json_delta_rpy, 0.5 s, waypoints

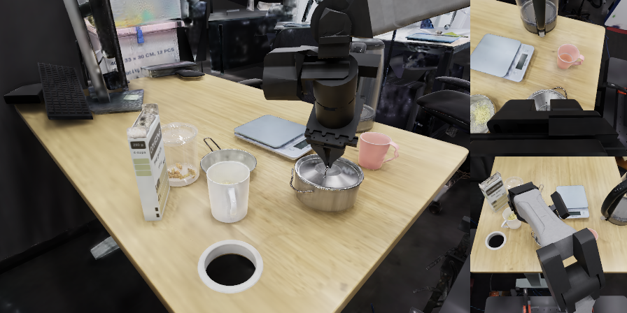R 360 108 76, 20 -56 -81, -94 -33 0, 2. Camera 131 534 348, 65 -58 -49, -67 -74 -2

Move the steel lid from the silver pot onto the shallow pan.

{"arm": {"position": {"x": 10.2, "y": 4.2, "z": 40.6}, "rotation": {"roll": 0.2, "pitch": 0.1, "yaw": 6.3}, "grip": 0.00}}
